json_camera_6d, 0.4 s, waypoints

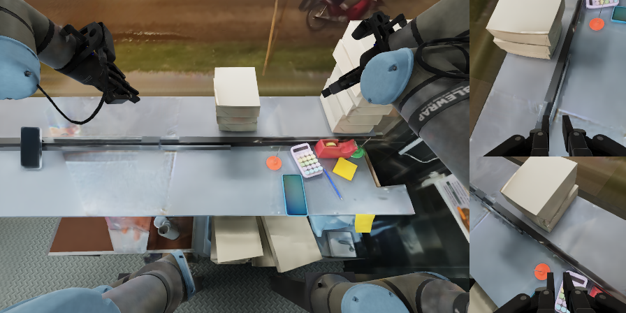R 266 -184 564, -41 17 90, 76 -47 44, 14. L -284 -171 559, 34 21 92, 32 89 -32, 19. Camera 737, -1 -49 -87
{"right": {"position": [0.266, -0.184, 0.564], "rotation": [-0.501, -0.863, -0.059, 0.765, -0.474, 0.437], "gripper": 0.014}, "left": {"position": [-0.284, -0.171, 0.559], "rotation": [0.885, -0.402, -0.236, 0.318, 0.891, -0.324], "gripper": 0.019}}

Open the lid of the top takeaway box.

{"right": {"position": [0.221, -0.233, 0.635], "rotation": [-0.675, -0.716, -0.176, 0.505, -0.623, 0.597], "gripper": 0.000}, "left": {"position": [-0.239, -0.218, 0.626], "rotation": [0.846, 0.114, -0.521, -0.262, 0.939, -0.221], "gripper": 0.000}}
